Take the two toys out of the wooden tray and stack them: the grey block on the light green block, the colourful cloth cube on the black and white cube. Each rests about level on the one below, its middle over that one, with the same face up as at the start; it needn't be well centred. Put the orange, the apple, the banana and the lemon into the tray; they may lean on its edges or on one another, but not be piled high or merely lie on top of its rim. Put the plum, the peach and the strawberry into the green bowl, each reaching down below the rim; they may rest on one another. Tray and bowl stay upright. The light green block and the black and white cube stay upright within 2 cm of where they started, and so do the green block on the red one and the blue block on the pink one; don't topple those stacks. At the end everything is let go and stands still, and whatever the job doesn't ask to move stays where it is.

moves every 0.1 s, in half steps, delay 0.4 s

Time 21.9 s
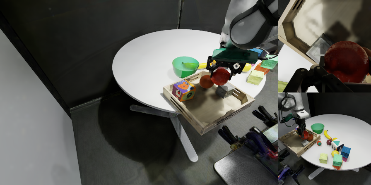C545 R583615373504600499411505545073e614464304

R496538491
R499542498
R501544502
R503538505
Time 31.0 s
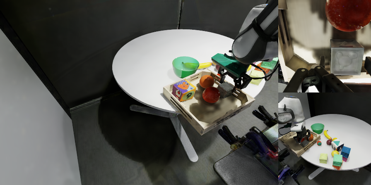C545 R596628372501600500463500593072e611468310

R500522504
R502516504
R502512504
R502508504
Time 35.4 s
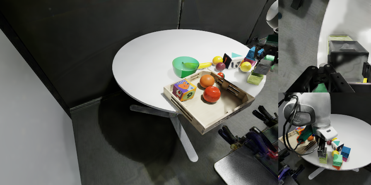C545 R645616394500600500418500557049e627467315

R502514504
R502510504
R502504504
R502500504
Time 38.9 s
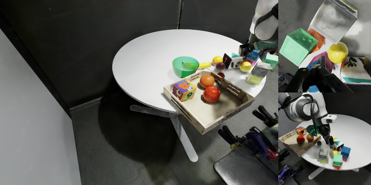C545 R640613411530594516404529504070e615472318

R504504518504494489500
R504502513505498491500
R505498511504500494500
R506496508504502494500
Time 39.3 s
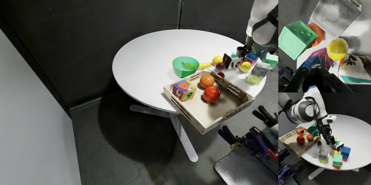C545 R640615414532593519406533499070e612474320

R506494508504502494500
R506494508504502494500
R504496505
hold
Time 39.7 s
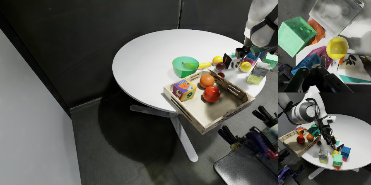C545 R640616414533592520406534497070e611475321

hold
hold
hold
hold
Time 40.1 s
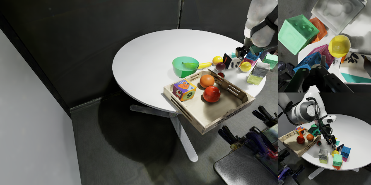C545 R640615415535591521407537498070e610476321

hold
hold
hold
R504516503
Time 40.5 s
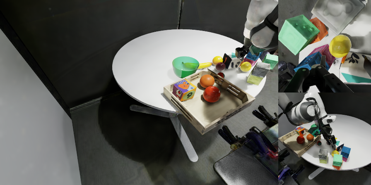C545 R641615415536591521407537498070e609477321

R509534505
R515550508
R519562513
R519566516
R518562518
R510546515
R505540515
R502534513
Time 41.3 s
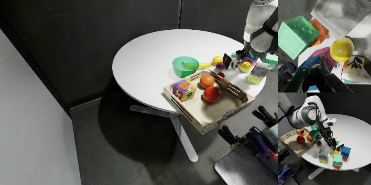C545 R643620416537591521408538498070e608479324

R501530511501502506500
R502528508501502506500
R502528508500502504500
R502526508
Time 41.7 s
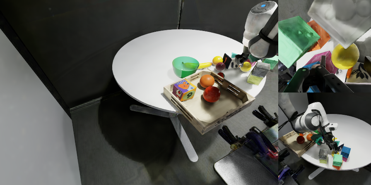C545 R646627417538590521408539497070e607484329

R499522507
R499522507
R499522507499502507500
R498520505499502507500
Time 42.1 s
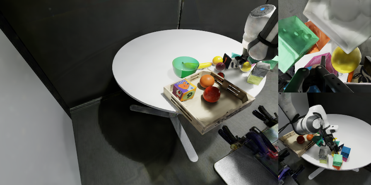C545 R647630418537590521408539498070e607487331

R498516505499502507500
R497510504
R495508503
R493506503
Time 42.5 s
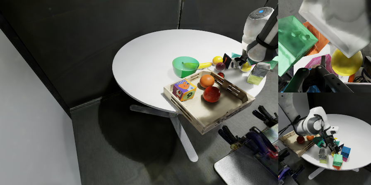C545 R648632419537590521408539498070e607489333

R493506503
R495506503
R498502501498498501460
R500500500500498500460
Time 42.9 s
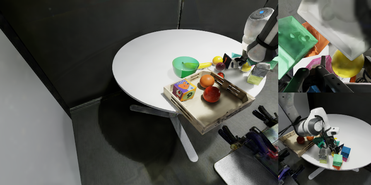C545 R648633419537591521407538499070e608489334

R500500500500498500460
R499500498500500500460
R501500497500500500460
R501500497500500500460
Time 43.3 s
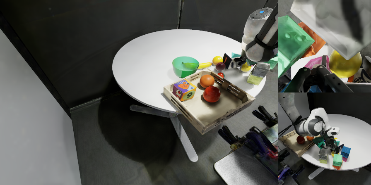C545 R647633419535591521407536498057e609489334

R501500497500500500460
hold
hold
hold
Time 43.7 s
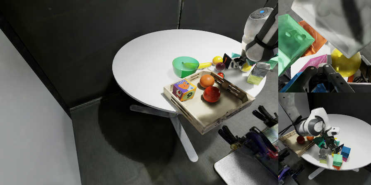C545 R647633419535591521407536498051e609489334

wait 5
R492480493
R485458487
R467418478
R454378469
R442350457
R437338446
R453378449
R456404437493498503490
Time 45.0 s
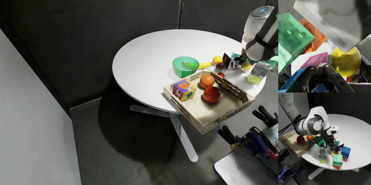C545 R645630419535591522407536498051e608487331

R459426429491492504490
R457442419488484503490
R448450410487478506490
R444462405486470507490
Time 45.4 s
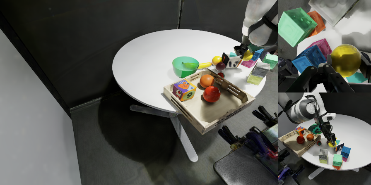C545 R637611417535591523407536496051e609474318

R444472401482466509490
R445480400480460509490
R446486402480458509490
R444492402480454509490
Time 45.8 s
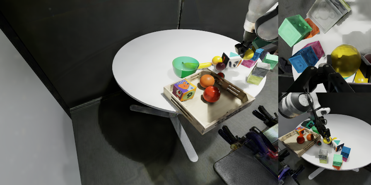C545 R630605408531593522407534486051e614467309

R443496403481452511490
R442500406479452512490
R441502409480452514490
R440506411480452514490
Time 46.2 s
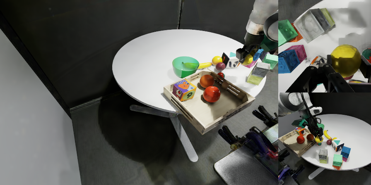C545 R622605396523595519410528466051e621462302

R441508413483452515490
R441512413483454515490
R442516415485456514490
R440520416485460514490
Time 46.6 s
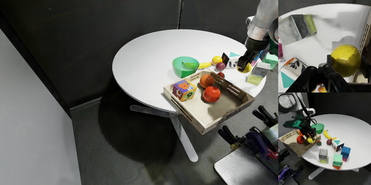C545 R613607381514598513422519440051e626460297

R441524418485462511490
R444534425487468511490
R448544432489472510490
R465534455494480505490
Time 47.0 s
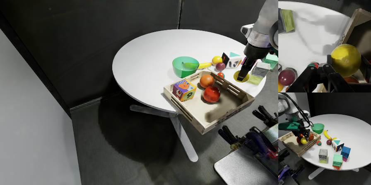C545 R605611369506600506437508423051e627459295

R482546476498488501490
R491552491499494498490
R494554496
R498554501
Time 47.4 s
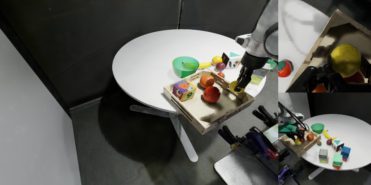C545 R598616360500600500448500415051e624460295

R497546508
R495538513
R494530516
R493522514
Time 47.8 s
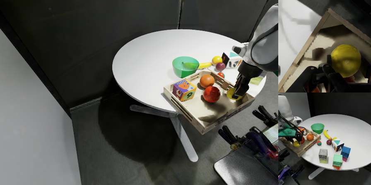C545 R597623355500600500451500413051e616462299

R493520514
R491520513
R491520513
R490518511
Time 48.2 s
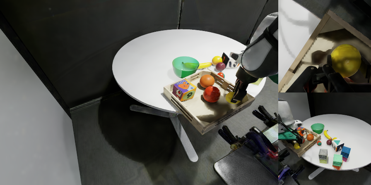C545 R597628356501600499452500413051e611465303

R490512511
R490508511
R490504511
R490504511
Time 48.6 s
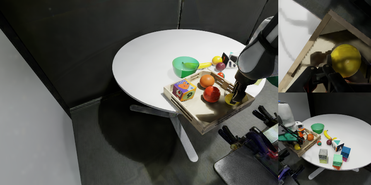C545 R598631356501600499452500412051e610467306

R490504511
R490504511
R492504511501500502521
R496504506500500500521
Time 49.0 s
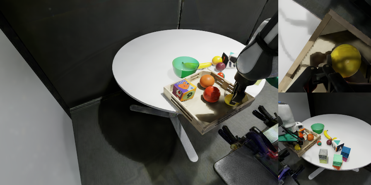C545 R598631356501600499452500412051e609467307

R499504503500500500521
R501502502500500500515
R500500500500500500506
hold
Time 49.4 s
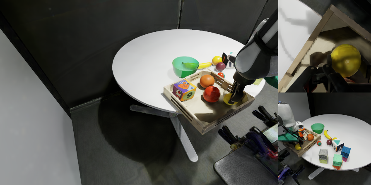C545 R596631357500600500452500413054e609468307

R500496500
R500494500
R500494500
R500496500
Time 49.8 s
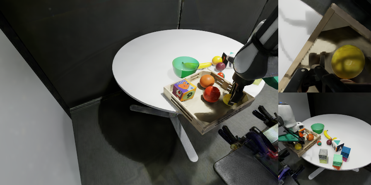C545 R596632357501600500452500412072e609468308

R500496500
R500496500
R499496498
R499496498
R499496498
R500472500
R500448500
R502416514498492501500
R503392521496484502500
R506398535496474502500
R509414547496468502500
R511442561496462500494
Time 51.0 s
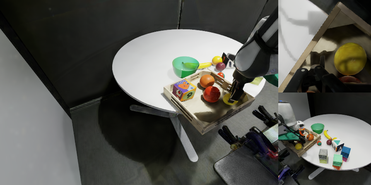C545 R597628361501600501454502411072e612466304

R513466574495454498494
R519490586496450495489
R523504593496448495494
R522520596495448494494
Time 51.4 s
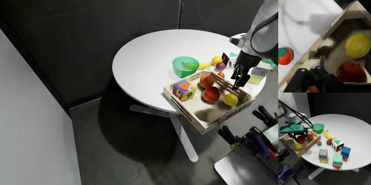C545 R598615367499600502465502406071e620461298

R516532594495450494500
R509534569495462494500
R505538562493468495500
R504536554493474495500
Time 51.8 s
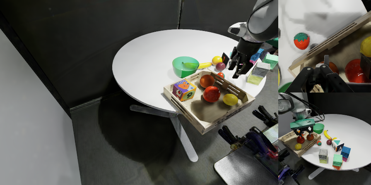C545 R601610381498600503492502400059e621462301

R503532552494476496500
R502528546494480496500
R500526538494484496500
R498524532495488498500
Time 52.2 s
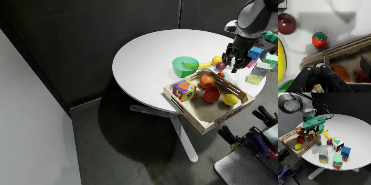C545 R603612390499600503508503400059e617465306

R497524526493490499500
R497524521493492499500
R499522521493494499500
R497522521495494498500
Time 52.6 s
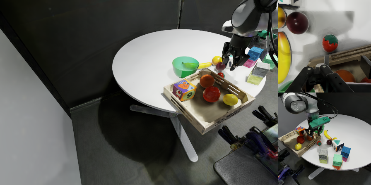C545 R604613397500600503518503402059e615468311

R496522520495494498500
R495522513495494498500
R495520507493496499500
R495520503493498499500
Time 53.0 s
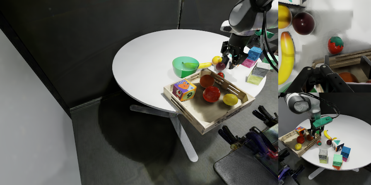C545 R605614401500600502522502402059e614470314

R496518500494498501500
R495516498
R495516498
R496514500
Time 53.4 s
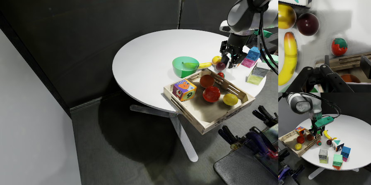C545 R605615403500600503523502403059e614470315

R496512502
R498506501
hold
hold
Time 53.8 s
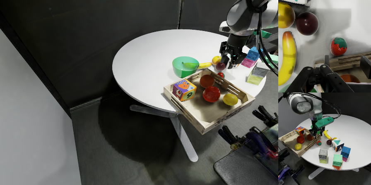C545 R604616402500600501524501403059e614471316

hold
hold
hold
hold
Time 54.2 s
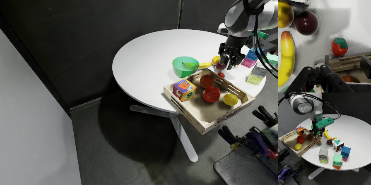C545 R604617403500600500524500403059e613472317

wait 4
R499516498
R497536499
R499560498
R503576501
R505574506
R505570511
R502560514
R500552518
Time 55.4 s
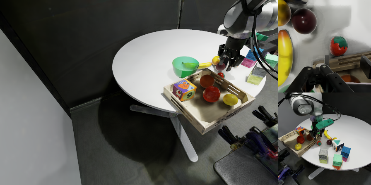C545 R603621401498600498524499403059e612474319

R500546518
R501538517
R501536517
R503534516
